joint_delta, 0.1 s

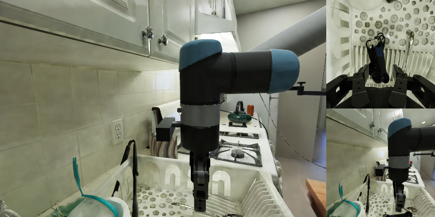R joints -176 -74 103 -118 -90 5, 548 176 149, -1 0 -100, -1 -100 0, 45. Camera 567 486 380, 17 -97 -15, -99 -17 -2

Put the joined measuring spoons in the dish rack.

R498437527532500498499
